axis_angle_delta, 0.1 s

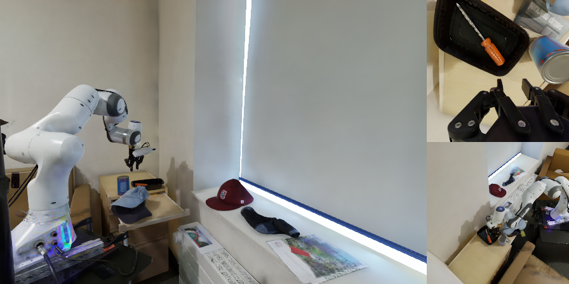R 697 349 150, 17 23 -96, -97 19 -13, 42. Camera -386 -825 539, 88 46 -12, 46 -89 3

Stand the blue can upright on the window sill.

position: -3.7 0.0 0.6; rotation: 0.02 0.08 -1.00 15.6; gripper: 4.2
